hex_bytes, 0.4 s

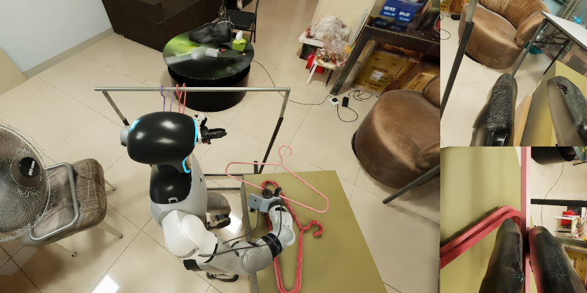R 176 765 336, -9 58 81, 22 -78 58, 6. L 13 679 558, 96 11 26, 28 -44 -85, 21. Camera 1584, 0 81 58, 100 0 0

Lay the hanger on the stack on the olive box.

72A6EE6A18E066BC9EFFF8EB4A4644D0287F852B7E
